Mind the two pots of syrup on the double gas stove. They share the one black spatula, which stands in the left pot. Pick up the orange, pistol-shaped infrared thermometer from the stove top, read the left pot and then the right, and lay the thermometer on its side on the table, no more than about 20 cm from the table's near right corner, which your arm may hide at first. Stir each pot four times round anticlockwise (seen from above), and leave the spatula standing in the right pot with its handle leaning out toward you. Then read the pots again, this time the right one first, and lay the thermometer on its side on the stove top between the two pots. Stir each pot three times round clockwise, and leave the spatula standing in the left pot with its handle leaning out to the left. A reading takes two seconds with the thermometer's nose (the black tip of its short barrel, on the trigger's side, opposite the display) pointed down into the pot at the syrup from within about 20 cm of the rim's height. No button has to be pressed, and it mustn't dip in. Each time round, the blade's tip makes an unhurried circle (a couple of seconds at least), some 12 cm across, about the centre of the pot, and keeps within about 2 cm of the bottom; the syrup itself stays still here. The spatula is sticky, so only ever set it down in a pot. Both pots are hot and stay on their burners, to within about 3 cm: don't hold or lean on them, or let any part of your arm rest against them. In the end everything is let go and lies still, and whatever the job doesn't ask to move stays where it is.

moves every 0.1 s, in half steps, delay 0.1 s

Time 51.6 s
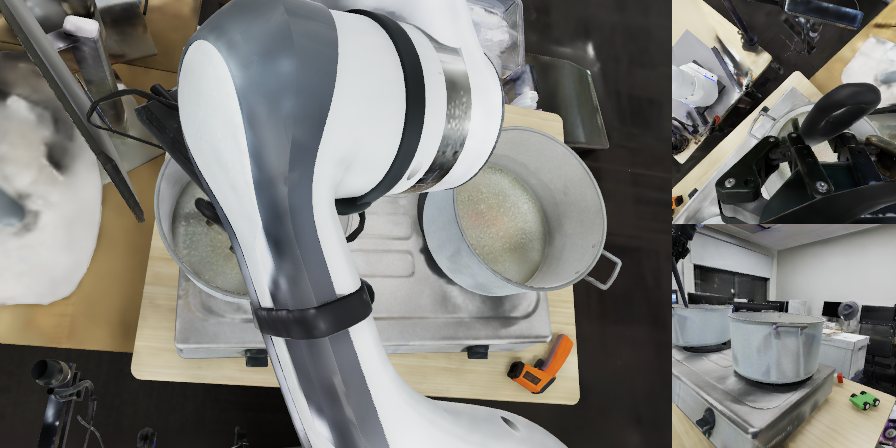C570 R502634281478592467431509572034e546594193

R508514572523490500490
R485510572524490506490
R466508568521490509490
R449504551518488513490
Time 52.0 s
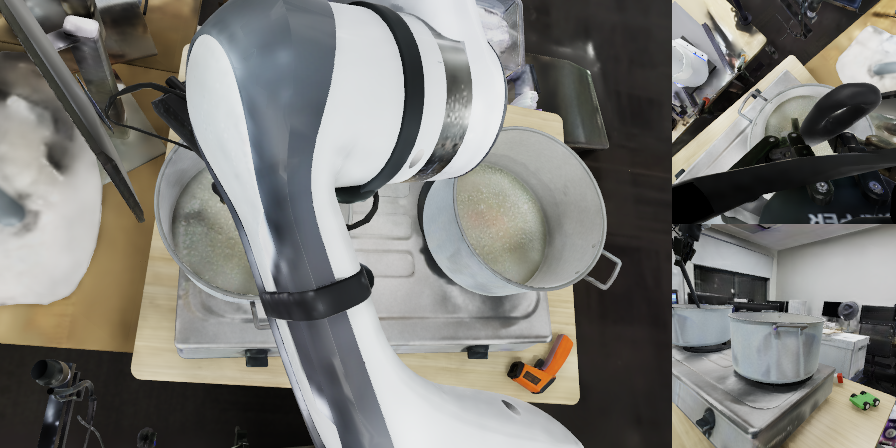C570 R504636289479594474427503569034e547595195

R435500537512488515490
R429494516507488519490
R425490499501490521490
R434486478497490520490
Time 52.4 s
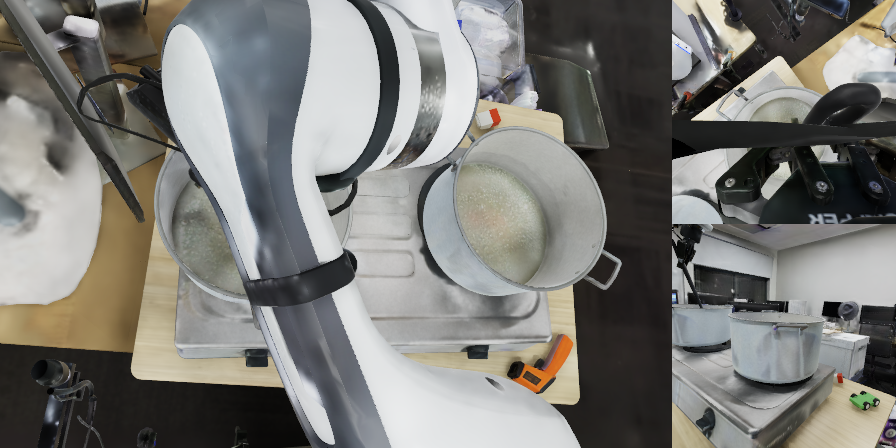C570 R497635292475594476423496563034e547595198

R445484463494490517490
R464484445488490513490
R482486430484490508490
R506486425483490500490
